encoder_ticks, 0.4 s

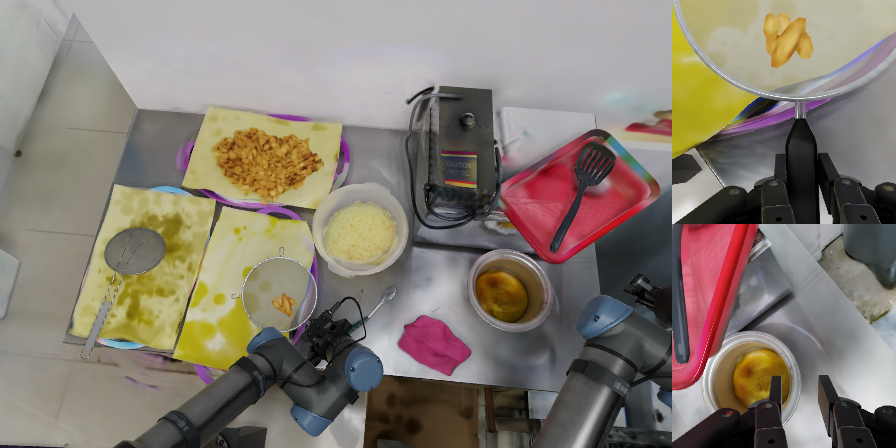R joints -120 -86 -93 -70 100 8, 429 -629 401, 40 -3 -92, -56 -80 -21, 27. L joints -129 -90 -128 -50 118 -91, 323 10 127, 31 34 -89, 79 -61 4, 24. Camera 164 -45 1307, 37 4 -93, 10 -100 0
683,1074,987,1255,3183,2141,27,583,1020,596,1476,3387,1009,24

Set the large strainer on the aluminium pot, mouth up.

683,1074,987,1255,3183,2141,27,527,1034,743,1336,3304,1134,0
